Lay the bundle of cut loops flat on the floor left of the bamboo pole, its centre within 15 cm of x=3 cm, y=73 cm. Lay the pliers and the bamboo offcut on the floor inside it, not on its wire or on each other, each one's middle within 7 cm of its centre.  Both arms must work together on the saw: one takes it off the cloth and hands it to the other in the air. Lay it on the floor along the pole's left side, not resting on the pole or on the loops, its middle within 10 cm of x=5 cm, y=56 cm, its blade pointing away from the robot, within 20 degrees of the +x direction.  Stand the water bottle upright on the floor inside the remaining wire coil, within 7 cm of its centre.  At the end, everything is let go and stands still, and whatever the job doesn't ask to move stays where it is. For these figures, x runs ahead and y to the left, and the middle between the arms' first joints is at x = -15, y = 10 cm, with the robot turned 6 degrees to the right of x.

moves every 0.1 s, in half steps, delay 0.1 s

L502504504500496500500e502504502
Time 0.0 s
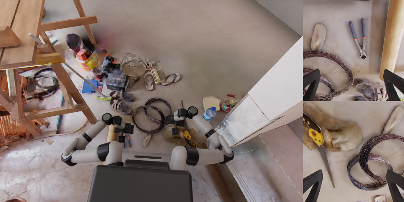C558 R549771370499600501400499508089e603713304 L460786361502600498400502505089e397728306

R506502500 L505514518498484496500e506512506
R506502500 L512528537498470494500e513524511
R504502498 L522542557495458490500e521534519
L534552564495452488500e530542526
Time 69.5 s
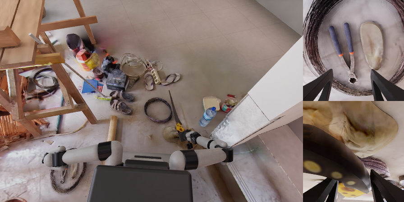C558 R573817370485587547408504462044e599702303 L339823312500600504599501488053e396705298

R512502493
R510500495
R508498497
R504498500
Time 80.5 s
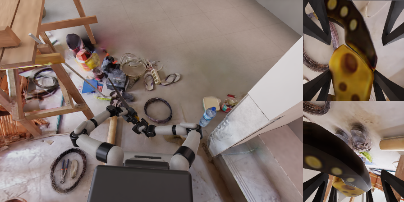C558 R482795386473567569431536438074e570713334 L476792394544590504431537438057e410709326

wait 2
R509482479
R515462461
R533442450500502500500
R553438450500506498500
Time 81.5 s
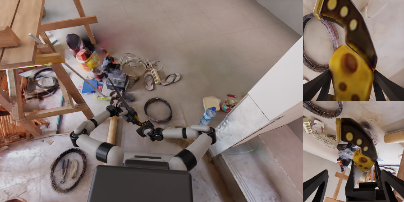C558 R499777376481566572421533449074e584698322 L476792394544590504431537438057e410709326

R592436522503536510500
R592436522503536510500
R596438522503536508500
R596438522503536508500
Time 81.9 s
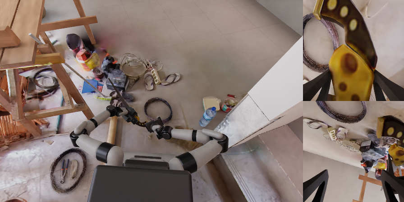C558 R514766379492565575410528466074e591691312 L476792394544590504431537438057e410709326

R557460512502522506500e507460459
R522484507502508502500e497476484
hold
R494502496
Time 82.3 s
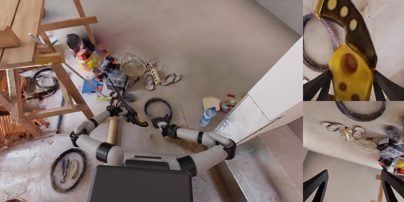C558 R524759382501563577406527479074e594684304 L476792394544590504431537438057e410709326

R496504496
R496504496
R496502498
hold
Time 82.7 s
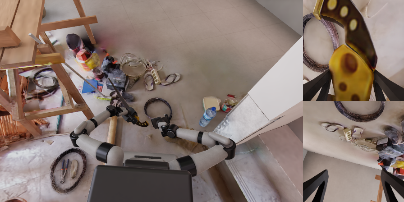C558 R524759382500564577406526478074e593684304 L476792394544590504431537438057e410709326

hold
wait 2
L490500495502504502490e496500494
L462500476505516508490e481498479
L421504453509530519490e465494460
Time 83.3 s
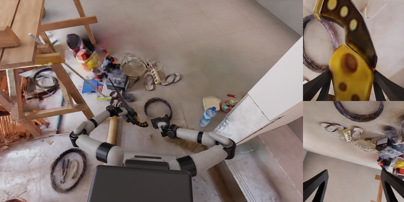C558 R524759382500564577406526478074e593684305 L474791392543590503427537443057e408708323

L377512432510540531490e454484443
L344518412507548544490e451476431
L321516404504552556490e457468429
L315508402500552562490e465458432
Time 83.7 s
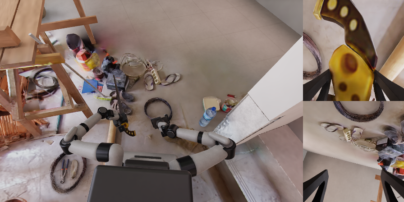C558 R524759382500564577406526478074e593684305 L447792376517599499404516475057e401703313

L328498411496546560490e476456443
L357490431493536551490e485462457
L407492460494522532490e492476476
L459500483497510514490e497492490
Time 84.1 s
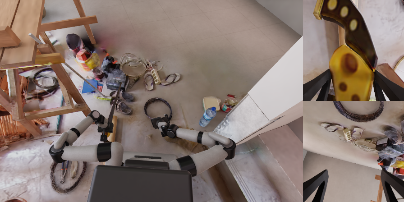C558 R524759382500564577406526478074e593684305 L421790363485599496401485501057e397697304

L490502497
hold
L496502500
L494502502
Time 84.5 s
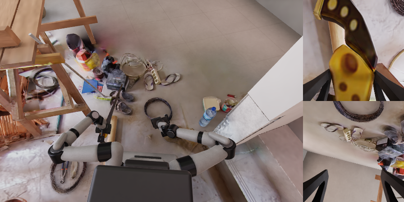C558 R524759382500564577406526478074e593684305 L419789362481598496402481504057e396696303

L494504502
L496502502
hold
hold
hold
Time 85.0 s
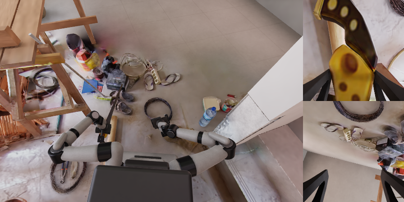C558 R524759382500564577406526478074e593684305 L418790362481598496402481504057e396696303

L493510492500498500490e500500498
L480538469494494498490e498506496
L461574432484488493490e496514494
L445602395473482490490e495522492
L428618356465480492490e493526488
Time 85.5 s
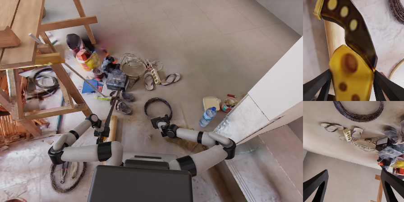C558 R524759382500564577406526478074e593684305 L414799354484598489401484501057e396698302

L424616329463480492490e493526486
L427604306463482492490e495524484
L426582292461484493490e495522484
L437556300464486494490e497520486
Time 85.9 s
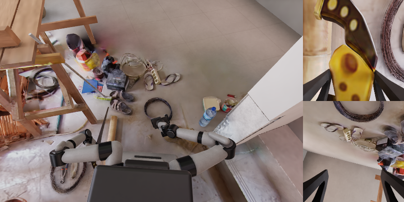C558 R524759382500564577406526478074e593684305 L399821321492593465401488492057e394703300

L446532323468488496490e497516488
L463514362474490496490e499512492
L476504417486494497490e500506494
L490500467496498498490e500500498
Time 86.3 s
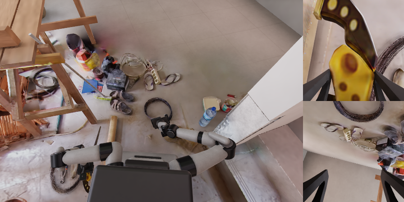C558 R524759382500564577406526478074e593684305 L389827288497584445401489488057e394706298

L497498490
L500498496
L500498496
L502498496
L502498496
L500498496
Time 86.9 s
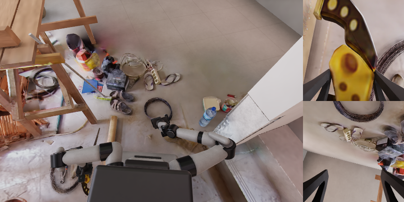C558 R524759382500564577406526478074e593684305 L388827287498584445401489488057e394706298

hold
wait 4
L500512500
L500524500
L502534500
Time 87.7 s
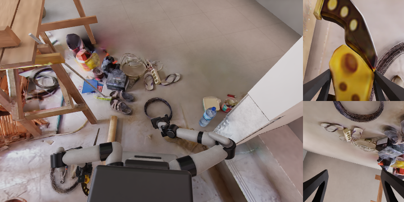C558 R524759382500564577406526478074e593684305 L387828287497583445402488487057e394708297

L506536502
L504534502
L502530502
L502528504
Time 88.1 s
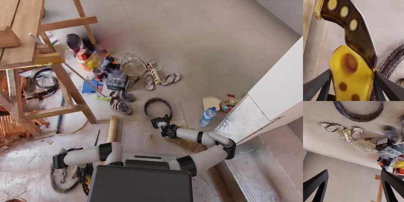C558 R524759382500564577406526478074e593684305 L388834287498584445401489487057e394713297

L502528504
L502526502
L504520500
L504518500
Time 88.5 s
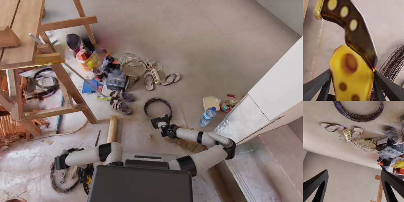C558 R524759382500564577406526478074e593684305 L388838287497584446401489487057e394717297

L502516502
L502516500
L504516500
L504514500
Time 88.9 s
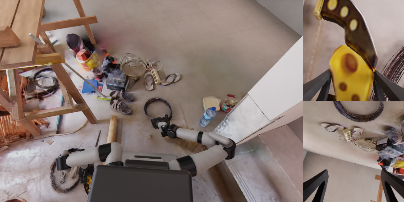C558 R524759382500564577406526478074e593684305 L388841287497584446401489487057e394720297

L504512500
L502510502
L502510502
L502510500
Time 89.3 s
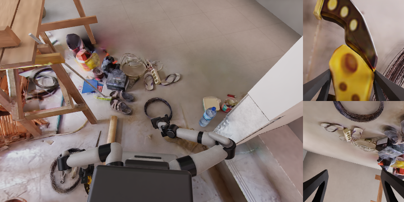C558 R524759382500564577406526478074e593684305 L388843287497584446401489487057e395723297

L504512500
L504512500
L504512502
L502512500
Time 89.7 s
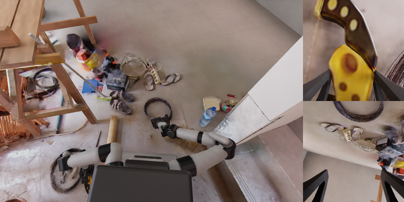C558 R524759382500564577406526478074e593684305 L388845287497584446401489487057e395725297

L502512500
L504512500
L504508500
L502504500
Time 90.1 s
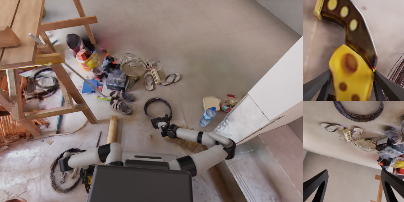C558 R524759382500564577406526478074e593684305 L388847287498584446401489487057e395727297

hold
hold
hold
hold
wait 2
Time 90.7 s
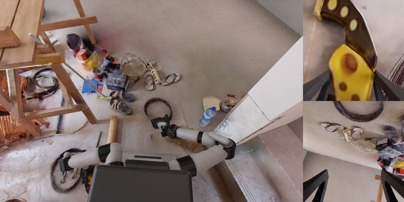C558 R524759382500564577406526478074e593684305 L388847287498584446401489487057e395727297

L502500500498500500518
L500500502500500500518
L500500502500500500516
hold
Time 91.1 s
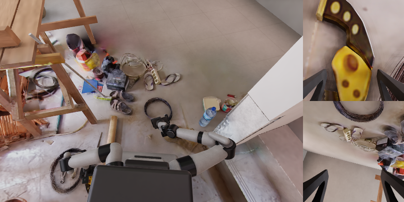C558 R524759382500564577406526478074e593684305 L388847287498583445401489487073e395727297

hold
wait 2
L500470502
L500440502
L493406509504498502500
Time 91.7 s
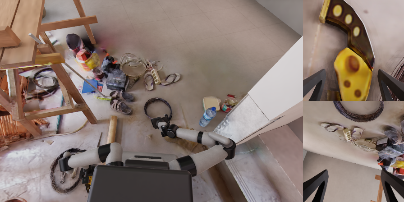C558 R524759382500564577406526478074e593684305 L389844286499583444401490487073e395723297

L481392517510496503500
L476388528520494501500
L474390536528490500500
L474390538528490500500
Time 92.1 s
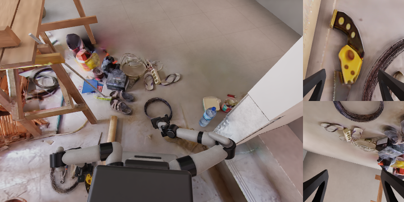C558 R524759382500564577406526478074e593684305 L388825290501588453402492483073e395702297

L477390540528490500500
L479392542530490498500
L478392538530490498500
L483434521518494501500
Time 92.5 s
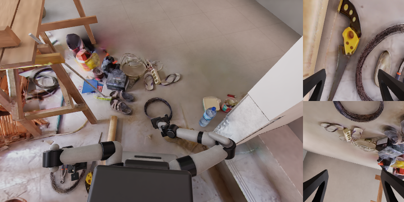C558 R524759382500564577406526478074e593684305 L383801299506597475403499474073e400679293

L494476506506498502500
L508502499
L510502497
L508502497
L508502497
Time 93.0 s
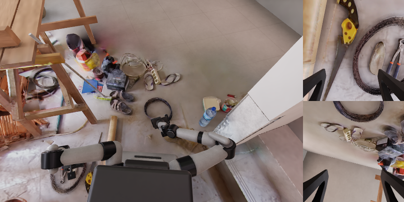C558 R524759382500564577406526478074e593684305 L382797300505597478404499473073e403674291

L504500500
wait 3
R519502515500510502500e502504500
R576506555505534510500e510514495
R659510602511564519500e519526489
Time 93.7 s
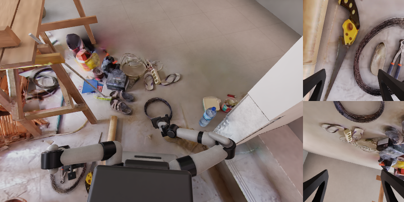C558 R526759384502564577405524482074e594685304 L382798300505597478404499473073e403674291

R750522618515592521500e527536482
R823534591515610519500e530540476
R709530534507568510500e519526483
R714530500508566505500e517522481
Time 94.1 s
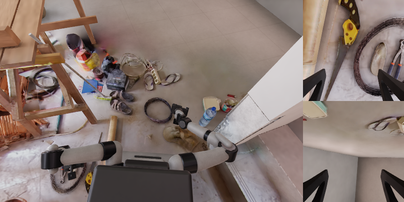C558 R580762406543557570412509547074e598692302 L382798300505597478404499473073e403674291

R747526482514578507500e519526483
R782520461514586501500e519526481
R697520443506558498500e513514479
R568516469500522500500e505508492
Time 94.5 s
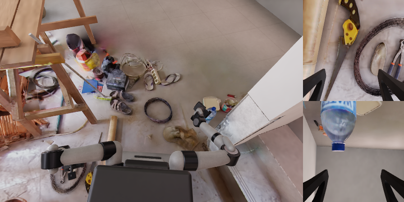C558 R625765400570553548444500583074e601695299 L382798300505597478404499473073e403674291

R502508496
hold
hold
hold
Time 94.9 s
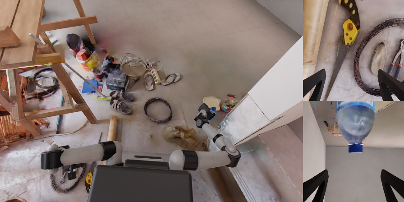C558 R625765400570553547444500583074e602695298 L382798300505597478404499473073e403674291

hold
hold
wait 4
R515516511500500500495
R530530524500500500495
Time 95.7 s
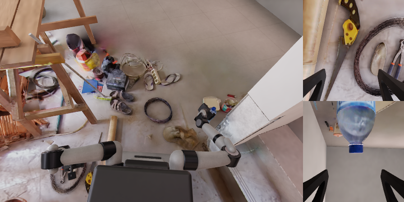C558 R625766400571553547445500584073e602696298 L382798300505597478404499473073e403674291

R534544530
R526544528
R516534527
R514524523
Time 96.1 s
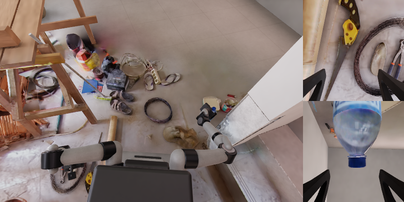C558 R632773405571554545447500585069e601702303 L382798300505597478404499473073e403674291

R513518519
R513516515
R505512512
R503508512
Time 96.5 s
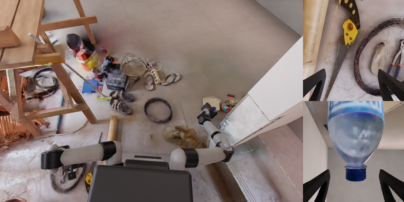C558 R635776407571554545447499585069e600705306 L382798300505597478404499473073e403674291

R505506512
R507506512
R507508510
R505508512
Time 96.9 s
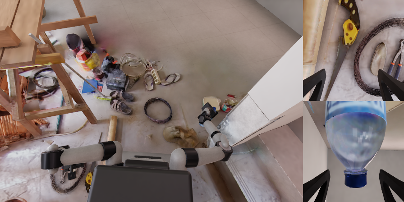C558 R637778409571554545447499585069e600707307 L382798300505597478404499473073e403674291

R505508512
R503504508
R498502506
R496500504
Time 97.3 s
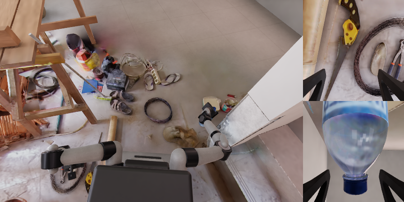C558 R638778410571554545447499585069e599708308 L382798300505597478404499473073e403674291

R496500504
R496500504
R498500504
hold
hold
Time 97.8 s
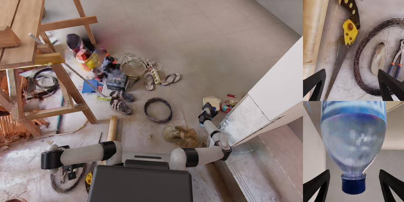C558 R638778410571554546446499584069e599708308 L382798300505597478404499473073e403674291

hold
hold
R500500500500500498460
R500500500500500498460
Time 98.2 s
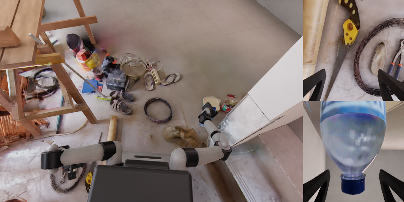C558 R638778410571554546445500584062e599708308 L382798300505597478404499473073e403674291

R500500500500500500460
R502500500500500500466
R500500500500500500469
R500500500500500500469
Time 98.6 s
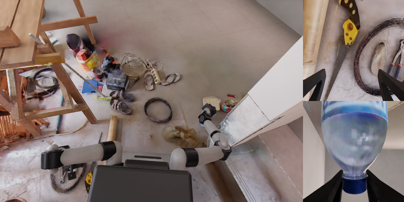C558 R638778410571553547445500584032e599708308 L382798300505597478404499473073e403674291

R500500500500500500469
R498468502
R496438504
R476414528502494500490
R468390554506490498490
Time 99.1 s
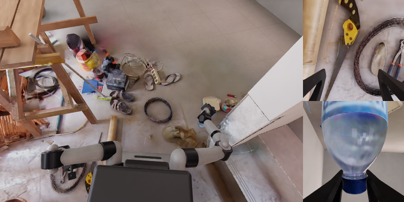C558 R633776410568557546442502582032e599705308 L382798300505597478404499473073e403674291

R455380577510488495490
R444384586510486497490
R436396586508484497490
R433404583508482497490
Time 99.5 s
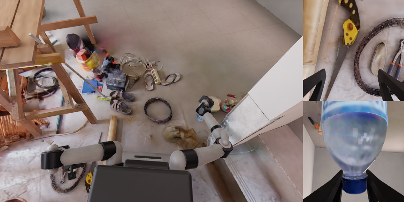C558 R623760424562557554434501575032e597701312 L382798300505597478404499473073e403674291

R437400582508484497490
R441394582508484495490
R470416554510492495490
R490444525510498497490
